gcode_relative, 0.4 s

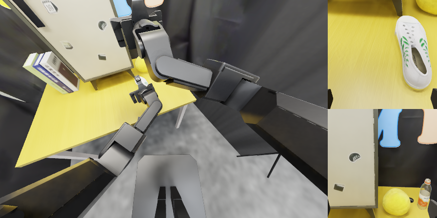R 622 118 487, 91 41 -1, 41 -91 0, 100. L 622 173 155, 71 47 -52, 55 -83 0, 99. Base. Camera 220 26 601, 51 0 -86, -2 -100 -1

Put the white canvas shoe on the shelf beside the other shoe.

T1 G91 G1 X0.0 Y0.0 Z0.0 A0.0 B0.0 C0.0 S99.3
T2 G91 G1 X0.0 Y0.0 Z0.0 A0.0 B0.0 C0.0 S99.0
M100 (base) 19.3 -2.3 -1.5
